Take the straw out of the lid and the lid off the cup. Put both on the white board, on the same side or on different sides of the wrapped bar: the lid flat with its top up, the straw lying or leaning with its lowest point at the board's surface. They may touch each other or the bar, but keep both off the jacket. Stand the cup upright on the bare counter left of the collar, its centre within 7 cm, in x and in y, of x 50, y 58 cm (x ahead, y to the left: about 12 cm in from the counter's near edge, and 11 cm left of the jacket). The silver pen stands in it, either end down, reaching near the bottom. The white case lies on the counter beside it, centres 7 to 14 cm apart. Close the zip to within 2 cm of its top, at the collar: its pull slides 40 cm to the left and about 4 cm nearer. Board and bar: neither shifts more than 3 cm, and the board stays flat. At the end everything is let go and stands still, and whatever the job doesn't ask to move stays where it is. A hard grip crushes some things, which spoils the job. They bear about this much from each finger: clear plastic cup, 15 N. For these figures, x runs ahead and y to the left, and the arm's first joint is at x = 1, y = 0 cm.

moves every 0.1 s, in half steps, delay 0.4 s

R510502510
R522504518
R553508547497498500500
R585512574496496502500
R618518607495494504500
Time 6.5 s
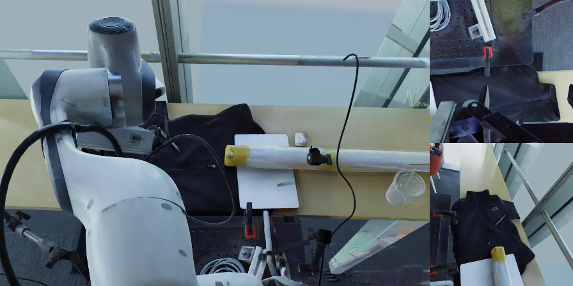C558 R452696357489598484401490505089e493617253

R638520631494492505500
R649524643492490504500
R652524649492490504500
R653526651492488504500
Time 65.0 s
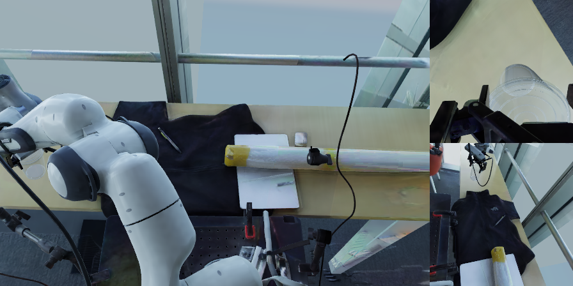C558 R356783406491599489436486424087e449671345

R496502502
R496502502
R496502502
R496502502
R498512506505500496490
R501522508510500492490
R505534513515500489490
R508542520520500485490
R506544523520500485490
R503540524521500488490
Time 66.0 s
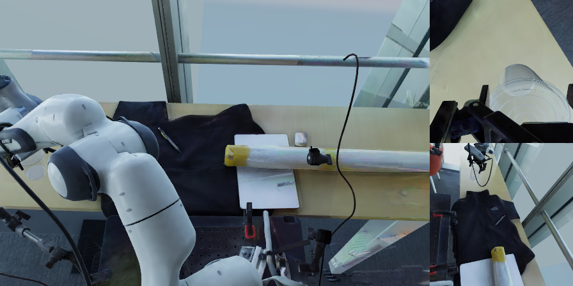C558 R356784405491599489436486424087e449671345

R500534524519500491490
R497528525515500493490
R496524524512500496490
R494522525511500498490
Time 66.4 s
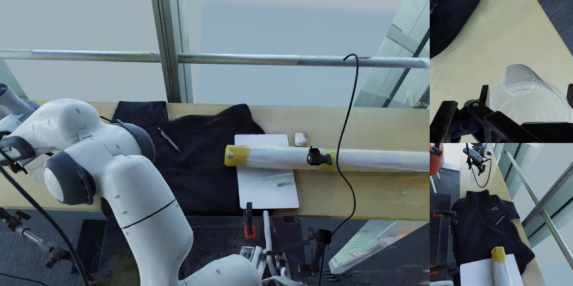C558 R358789405497600493435493424087e447672344

R494520525511500498490
R496520524510500497490
R496518524510500497490
R497518522510500497490
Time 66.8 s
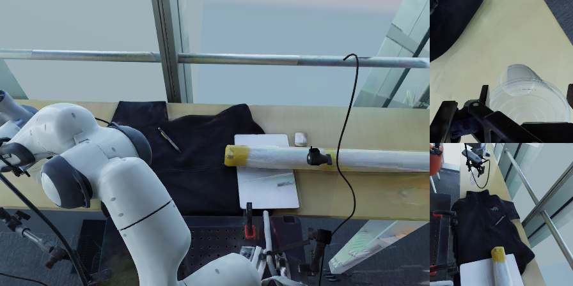C558 R358792405499600496435496424087e445674343

R497518522510500497490
R498518520510500497490
R497518518508498499490
R499518512506498499490
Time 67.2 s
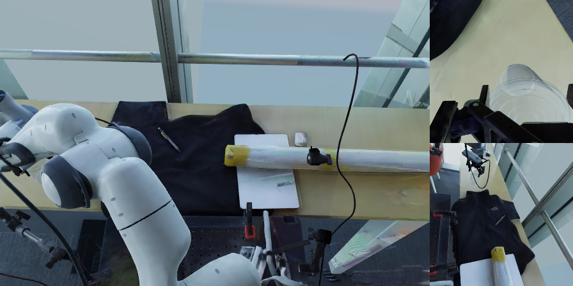C558 R358792405499600496435496424087e445674343

R502516511
R502516511
R503516510
R501516508
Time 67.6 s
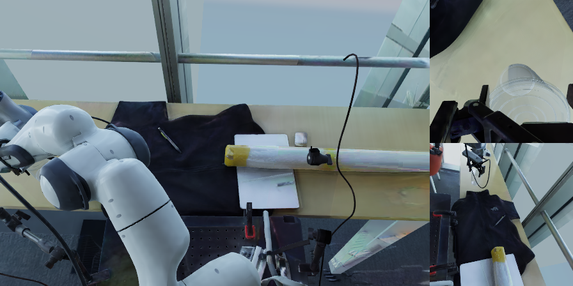C558 R358792407500600498435499424087e444675343

R503516507
R503516507
R504516505
R504516505
R504516505
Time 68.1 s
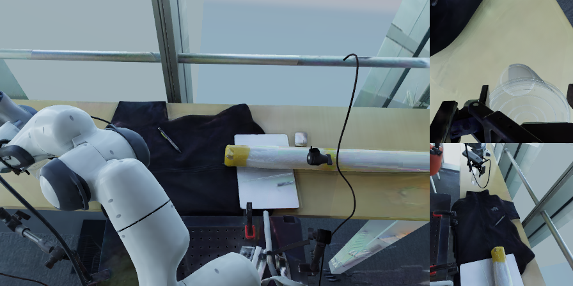C558 R357792407500600499435499424087e444675343

R504516505
R504516505
R504516505
R504516505
R504516505
R497516498
R491518489
R487518484
R482518480
R480518476496500502490
R480518473494500505490
R482518473490502508490
R482516470486502510490
R482516470484502513490
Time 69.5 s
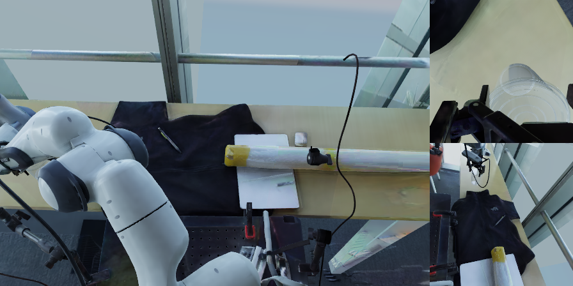C558 R356792407500600500436500424087e443676342

R482516470481500513490
R484514471479500517490
R485512472477498518490
R490506476479498517490
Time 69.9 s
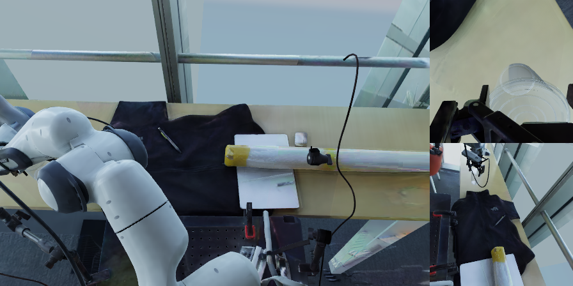C558 R356792407500600500436500424087e443676342

R494500481480498515490
R495492482482498512490
R497482483485496511490
R495460482491496506490
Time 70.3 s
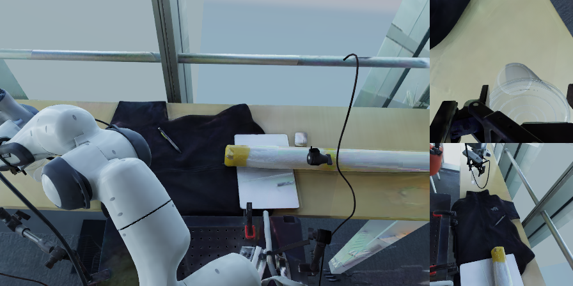C558 R355792407495600496435494425087e445676344

R495436482494496501490
R495438482
R500442483
R504454481496498499490
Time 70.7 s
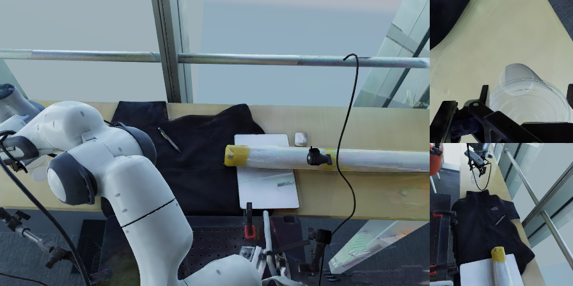C558 R356792407492599492435488425087e447676345

R506464477494498498490
R507468476494498498490
R507470476494498498490
R508472479494498498490
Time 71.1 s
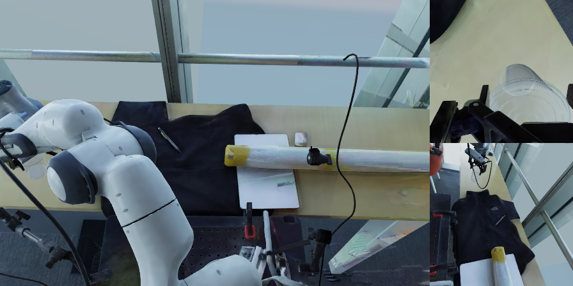C558 R354788408490599492435488425087e447675345

R509478484
R507486490
R505496496
R504502501
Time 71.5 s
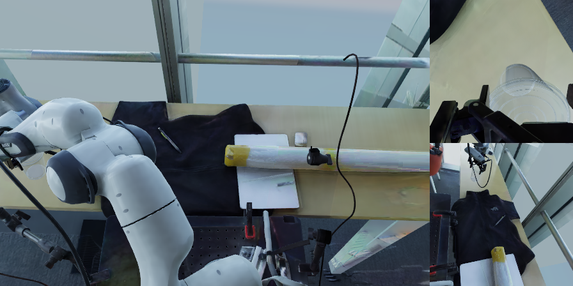C558 R354786407491599491435488425087e447674345

R500506503
R498504503
R495504504
R493502503
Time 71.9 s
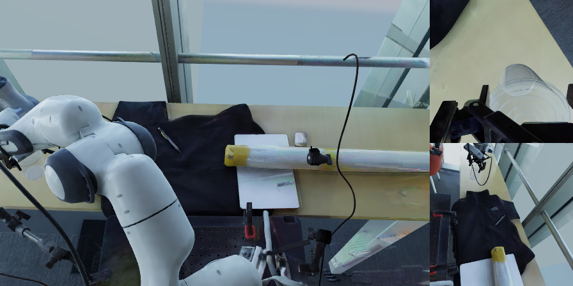C558 R355783405492599490435487425087e448671344

R493502503
R495504504
R495504504
R495504504
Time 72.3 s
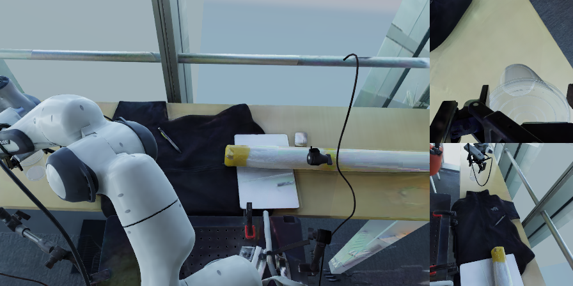C558 R356783405492599489436487425087e448671344

R500514510506500499490
R506524516509500494490
R511534522514500490490
R514542529519500487490
R510544531522500486490
R504540529522502486490
R497536525519502491490
R494532523515502493490
R494530523512502496490
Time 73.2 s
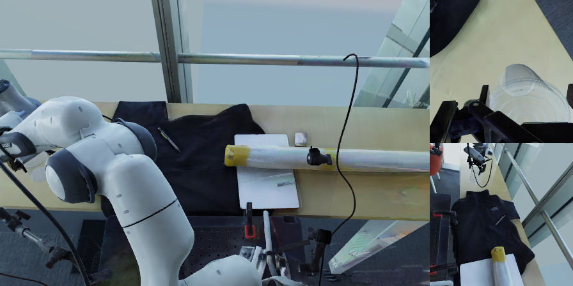C558 R358787405495600491436490424087e448672344

R496532524512504496490
R497530522511504498490
R498528520511502498490
R498528520510502497490
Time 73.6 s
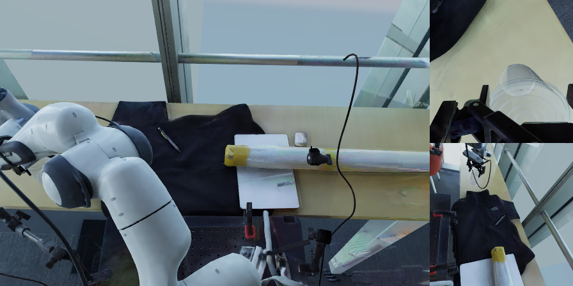C558 R359792406499600495436495423087e445674343

R499528519510502497490
R499528519510502497490
R500528517510502497490
R500528517510502497490
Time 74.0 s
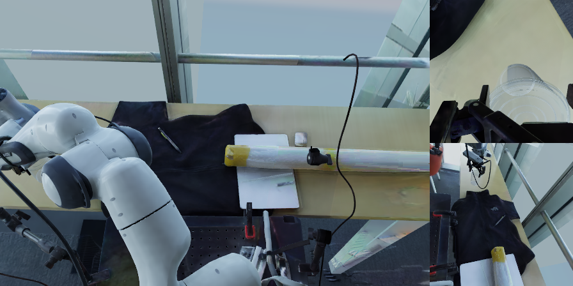C558 R358792406499600496436496423087e445675343

R501526516510502497490
R502526514508502496490
R502526514507502497490
R502526514507502497490
R504526512507502497490
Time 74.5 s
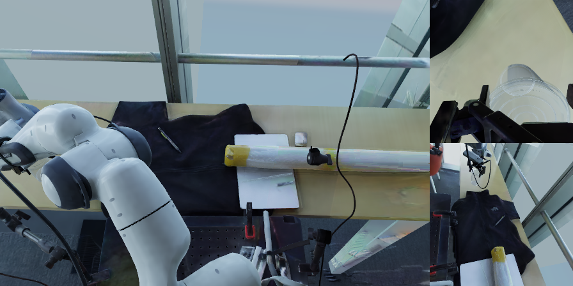C558 R358792407499600497436497423087e445675343

R504526512507502497490
R504526512507502497490
R504526512507502497490
R504526512507502497490
R504526512507502497490
R498526506507502497490
R493526500507502497490
R489526495506502499490
R485526490
R483526486502502501490
R482526485
